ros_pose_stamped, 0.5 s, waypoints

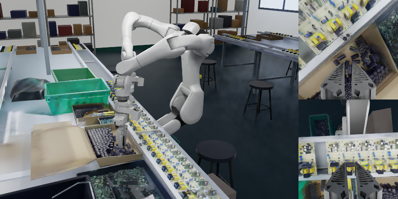R 399 -56 83, 3 2 -100, 3 100 2, 34. L 550 333 42, 7 8 -99, 65 75 11, 26. Camera 906 1753 826, -32 -88 -34, -94 34 0
right_pose: {position: {x: 0.3989, y: -0.0559, z: 0.0825}, orientation: {x: 0.014, y: 1.000, z: 0.009, w: 0.017}}
right_gripper: {position: 0.0339}
left_pose: {position: {x: 0.5501, y: 0.3332, z: 0.0418}, orientation: {x: 0.348, y: 0.936, z: 0.051, w: 0.017}}
left_gripper: {position: 0.0260}

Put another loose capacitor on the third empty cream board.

right_pose: {position: {x: 0.3988, y: -0.0562, z: 0.0795}, orientation: {x: 0.015, y: 1.000, z: 0.007, w: 0.017}}
right_gripper: {position: 0.0303}
left_pose: {position: {x: 0.5505, y: 0.3321, z: 0.0364}, orientation: {x: 0.346, y: 0.937, z: 0.047, w: 0.018}}
left_gripper: {position: 0.0275}
